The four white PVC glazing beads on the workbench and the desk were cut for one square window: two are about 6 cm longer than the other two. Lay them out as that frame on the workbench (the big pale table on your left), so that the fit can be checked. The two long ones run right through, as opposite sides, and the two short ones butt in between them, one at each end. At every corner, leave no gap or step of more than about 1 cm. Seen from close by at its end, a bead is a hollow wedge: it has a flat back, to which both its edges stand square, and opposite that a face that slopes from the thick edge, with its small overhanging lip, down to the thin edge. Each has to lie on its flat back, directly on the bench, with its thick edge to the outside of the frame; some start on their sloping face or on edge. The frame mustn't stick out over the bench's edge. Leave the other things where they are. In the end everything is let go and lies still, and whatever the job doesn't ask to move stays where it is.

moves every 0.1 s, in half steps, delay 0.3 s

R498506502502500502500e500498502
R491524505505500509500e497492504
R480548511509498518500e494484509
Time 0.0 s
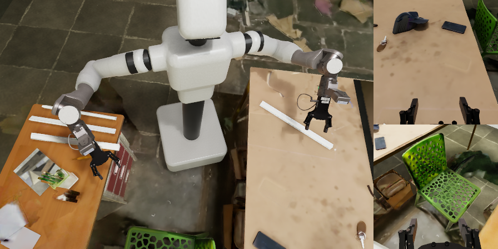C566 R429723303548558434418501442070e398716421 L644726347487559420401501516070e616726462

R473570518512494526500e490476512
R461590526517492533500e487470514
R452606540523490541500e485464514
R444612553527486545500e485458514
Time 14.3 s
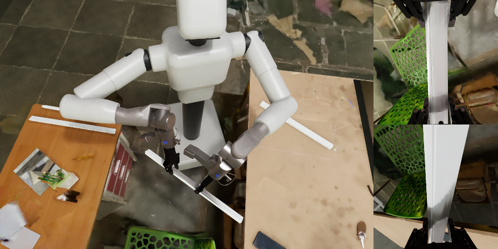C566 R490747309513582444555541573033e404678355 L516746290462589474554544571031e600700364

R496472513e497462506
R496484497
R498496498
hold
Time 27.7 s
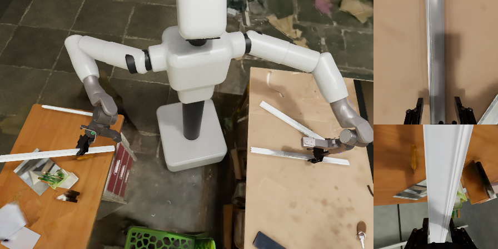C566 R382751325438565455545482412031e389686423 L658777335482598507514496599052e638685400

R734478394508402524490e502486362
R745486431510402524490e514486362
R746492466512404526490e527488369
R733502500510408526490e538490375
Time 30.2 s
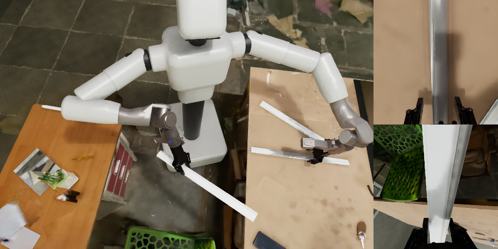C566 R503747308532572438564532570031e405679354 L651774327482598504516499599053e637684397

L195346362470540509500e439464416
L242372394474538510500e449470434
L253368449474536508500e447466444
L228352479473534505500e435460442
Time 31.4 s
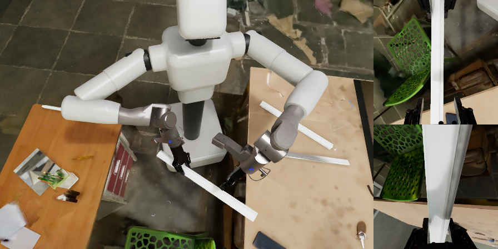C566 R503747308532572438564532570031e405679354 L540719291465591479560539569053e613670369

L476530500501498494500e482502487
L428592504503496484500e449506467
L396642516500500476500e421512452
L412628525498504477500e432512462
L460564517500504488500e467506482
L493516505
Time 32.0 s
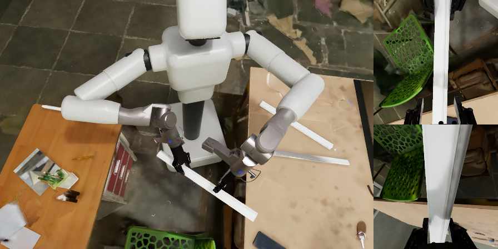C566 R503747308532572438564532570031e405679354 L528733291474594477561535571053e607670365

hold
hold
hold
L502502500500500500460
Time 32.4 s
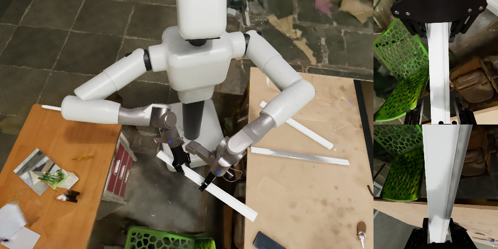C566 R503747308532572438564532570031e405679354 L523741293478595477564532570053e600672362

L502502500500500500460
L502502500500500500460
L500500500500500500470e498488502
L500500500500500500470e498488502
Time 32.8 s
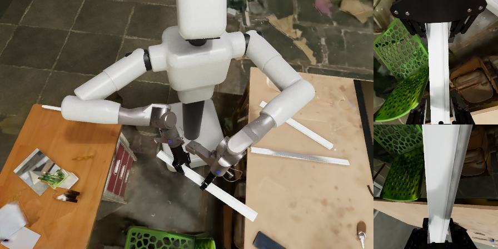C566 R503747308531572438564532570031e405679354 L523741293478595477564531570031e600671362

L500498498498500500470
hold
hold
R500500500500500500524
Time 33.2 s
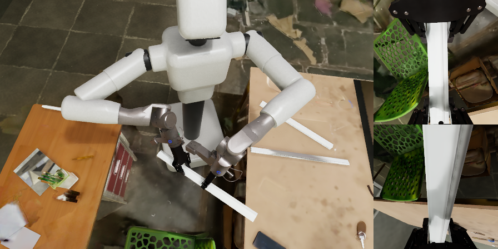C566 R503747308532572439564531570031e405679354 L523741293478595477564531570031e600670362

R500500500500500500524
R500500500500500500521
R500500500500500500505e502484498
Re502484498
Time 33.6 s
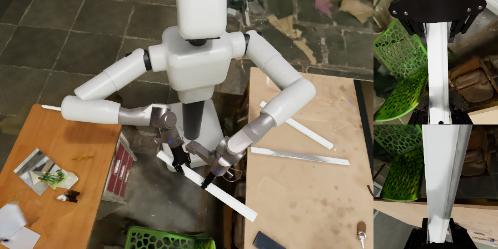C566 R503747308532572438564532570049e405679354 L523741293478595477564532570030e600670362

hold
hold
hold
hold
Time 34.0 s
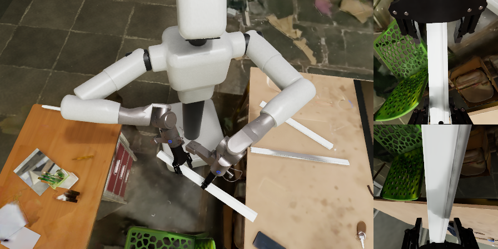C566 R503747308532572438564532570053e405677354 L523741293478595477564532570030e600670362

hold
hold
hold
hold
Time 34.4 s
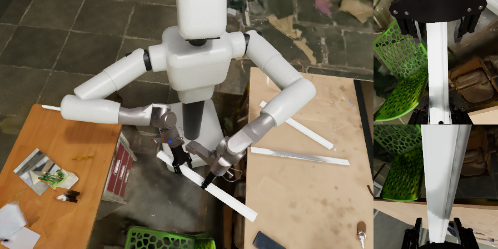C566 R503747308532572438564532570053e405677354 L523741293478595477564532570030e601670362

L507502495e504502501
L521506485497498504490e515510507
L544514469494496509490e534520514
L568522459491494515490e551530523
L592530451489492516490e565538534
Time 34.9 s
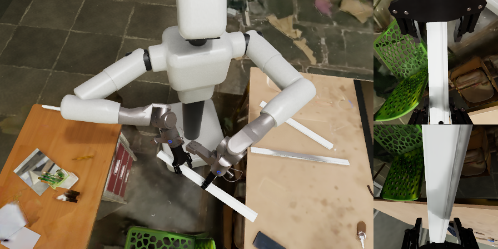C566 R503747308532572438564532570053e406677354 L525741292477594476563533570030e603671363

L618540453487490518490e573544545
L638550463484488520490e581548561
L662560479485488518490e586550576
L678568505487488516490e584548590
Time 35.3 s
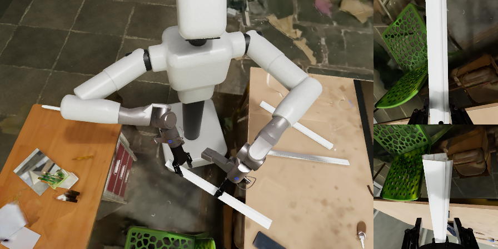C566 R503747308532572438564532570053e406677354 L542746282467588466556547569030e614678370

L692570529487486516490e579544605
L701572559489486514490e574536621
L701572592492486513490e563526629
L696566619494484513490e551512637
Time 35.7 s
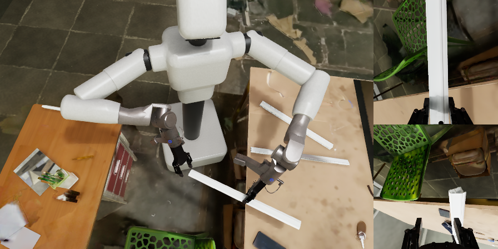C566 R503747308532572438564532570053e406677354 L576758281460579453544562565030e630686387

L686556646496486511490e539500639
L672544668501486508490e525486636
L653528681503486509490e514472632
L632510685505488509490e501462622
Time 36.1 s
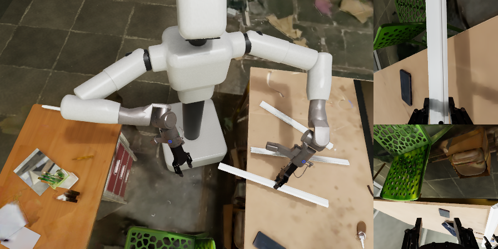C566 R503747308532572438564532570053e406677354 L614770303456571444532570564030e641689413

L612496682507488507490e493456610
L594484671507488505490e486450595
L573476655507488505490e482450580
L556470632507490505490e478454565
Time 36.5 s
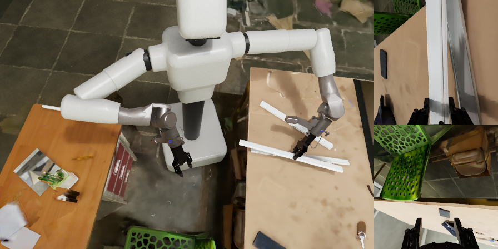C566 R503747308532572438564532570053e406677354 L641772340456569442522571567030e643683438

L540472606505492505490e481460550
L527478578506492503490e484470534
L516490549506496501490e490480521
L505496519e497492508
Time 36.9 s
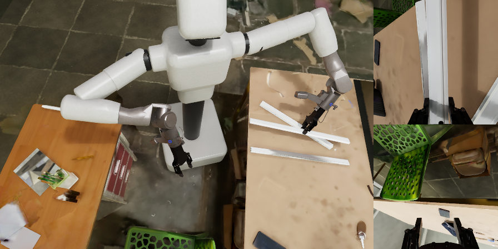C566 R503747308532572438564532570053e406677354 L653765366457569441514569571030e640674451

hold
hold
hold
hold
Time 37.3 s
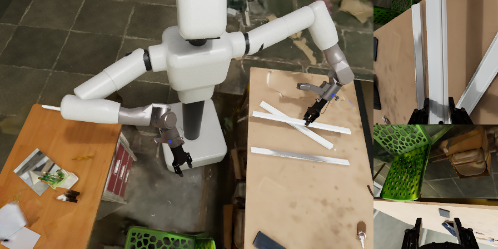C566 R503747308532572438564532570053e406677354 L655764372458570442512568573030e638671455

L527548588525498494490e497490508
L580624798581494480490e487470518
L569600758568494481490e489474516
L567554837584492482490e485466516
L535524721556496492490e493480507
L536498727556494492490e490476508
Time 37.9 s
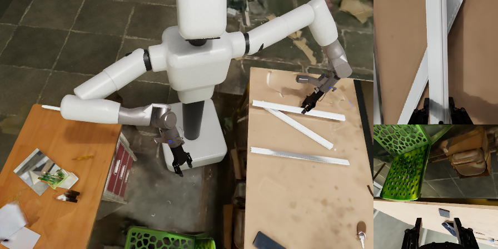C566 R503747308532572438564532570053e406677354 L666780411467590471516536592030e637668457

L511496599525498496490e498492502
L507496556514498498490
hold
hold
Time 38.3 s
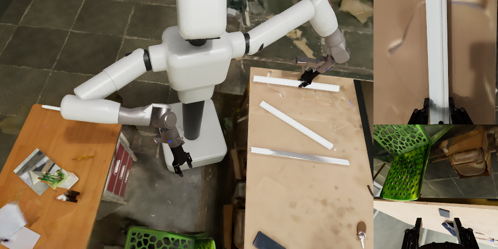C566 R503747308532572438564532570053e406677354 L672782452473596504515500599030e635664458

hold
hold
L500506500
L500508500
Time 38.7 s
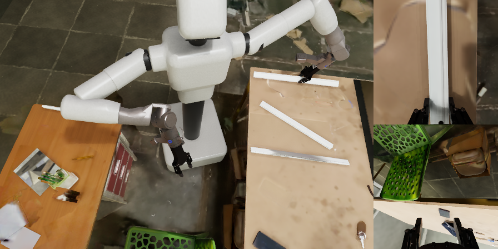C566 R503747308532572438564532570053e406677354 L672782452473596504514500599030e635664458

L500510502
L499510504
L499510504e507496481
L500510502e508494479
L499510506502502498490
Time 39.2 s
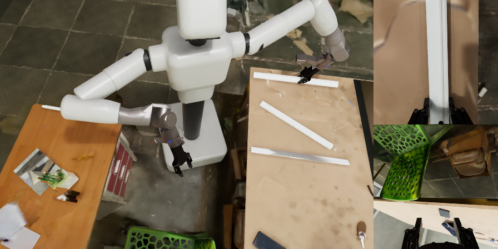C566 R503747308532572438564532570053e406677354 L672783452473596504514500599030e636664457

L499506504
hold
hold
hold
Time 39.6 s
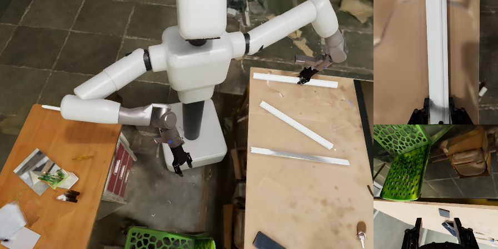C566 R503747308532572438564532570053e406677354 L672785452473596504515500599030e637664455

hold
L500500502500500500524
L500500502500500500524
L500462502500500500521
L500422500500500500506
L505442497e485460504
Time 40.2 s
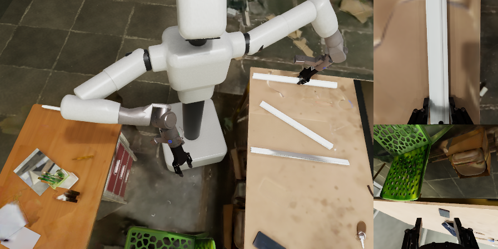C566 R503747308532572438564532570053e406677354 L672785452473596504515500599048e636662456

L503482492e500484490
L496500497
hold
L499502496
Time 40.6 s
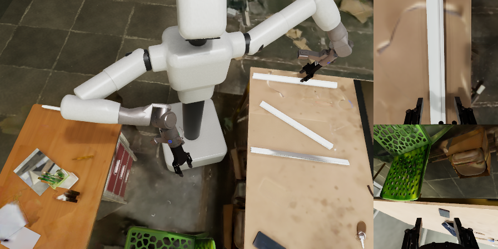C566 R503747308532572438564532570053e406677354 L672775452474596505515499599053e634657457

L501500496
L501500496
hold
hold
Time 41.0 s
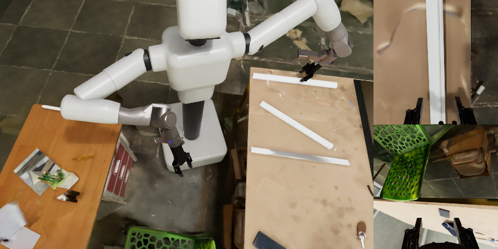C566 R503747308532572438564532570053e406677354 L672775452474596505515499599053e634657457

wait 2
L498504489500504500500e500502498
L493516460496512497500e503502496
L486530418495522493500e503502492
L474534380494532489500e506502489
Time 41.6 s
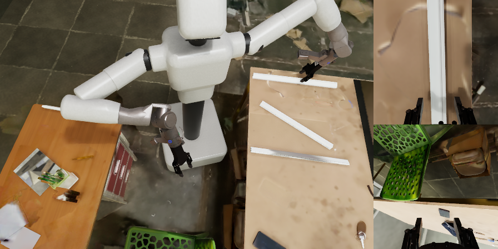C566 R503747308532572438564532570053e406677354 L672775452474596505515500599053e634657456

L462530345488536486500e506500487
L449520327487538483500e507502485
L439504325487538480500e507502485
L428488329485534479500e506502487
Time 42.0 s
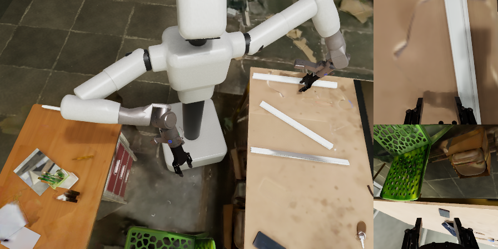C566 R503747308532572438564532570053e406677354 L669782430484599505535501594053e635658455

L422476350487528481500e506502487
L425472381489522484500e506502489
L440472414490518488500e503502492
L460480450495510493500e503500494
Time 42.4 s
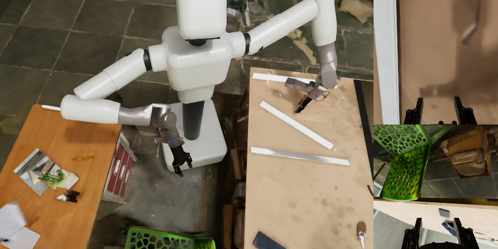C566 R503747308532572438564532570053e406677354 L657780397500600499555501583053e636658452

L483492481e501500496
L493500495
hold
hold
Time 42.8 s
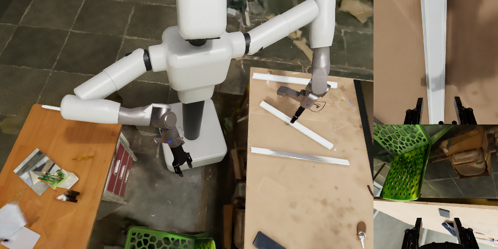C566 R503747308532572438564532570053e406677354 L649776385506600494562500579053e637658451

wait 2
L500504500
L500508500
L500510502
L502510502
L502510502
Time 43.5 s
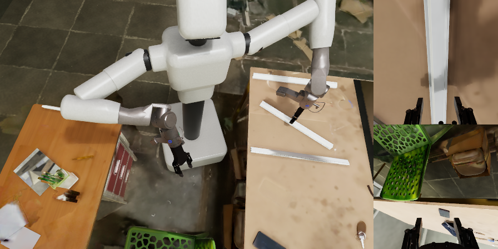C566 R503747308532572438564532570053e406677354 L649777385506600494562501579053e637659450

L502510502
L502512502
L502512502
L502512502
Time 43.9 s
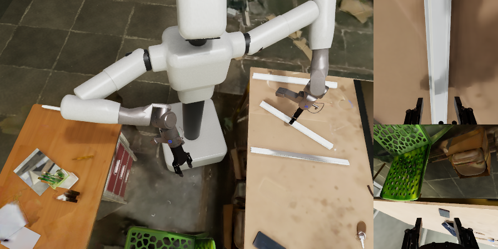C566 R503747308532572438564532570053e406677354 L649779385506600494562501579053e637660450

L502510502
L502510502
L502512502
L502512502
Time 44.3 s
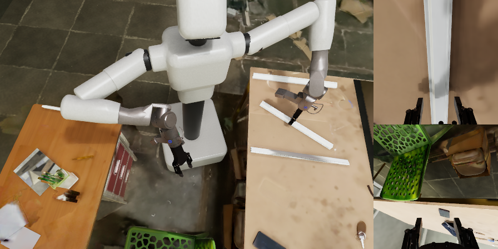C566 R503747308532572438564532570053e406677354 L649781385506600494562501579053e638661449

L502512502
L502510502
L502510502
L502512502e501512504
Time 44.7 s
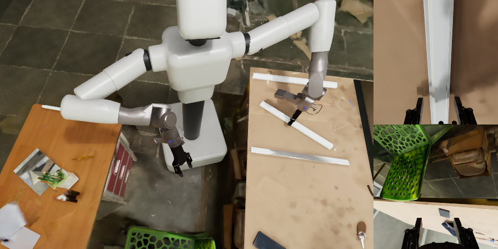C566 R503747308532572438564532570053e406677354 L649783385506600494562501579053e638662449

L502512502e501514504
L502510500
L504506501
L502504502
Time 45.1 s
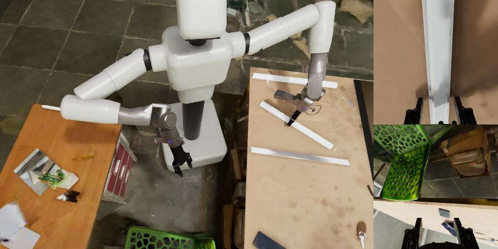C566 R503747308532572438564532570053e406677354 L648785385506600494562501579053e639664449

hold
hold
hold
L502500500500502502460
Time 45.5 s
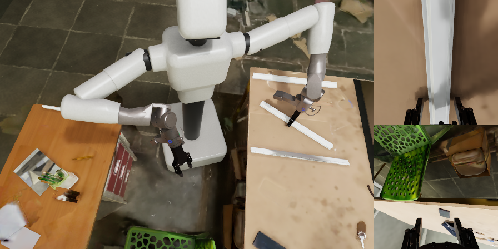C566 R503747308532572438564532570053e406677354 L649786385506600495562500579053e639665449

L502500500500502502460
L504500501500500500460
L500500500500500500465
L500500500500500500465
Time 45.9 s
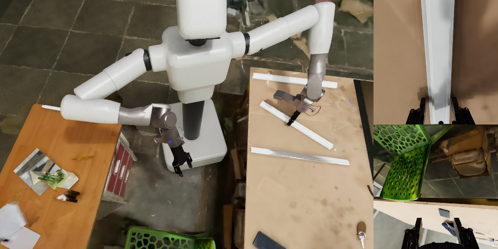C566 R503747308532572438564532570053e406677354 L649786385505600494562501578035e639665449

L500500500500500500465
L500476500
L500450500
L489428480501512496490
L476422463503522494490
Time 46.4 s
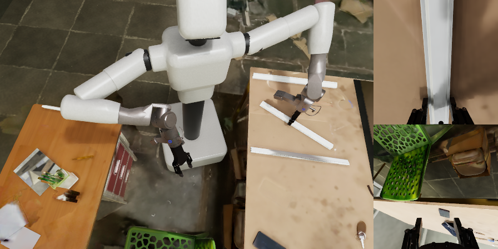C566 R503747308532572438564532570053e406677354 L648785385505600495562501578035e639664449

L466420451503526496490
L468420452503528494490
L480452466501516496490
L491484482
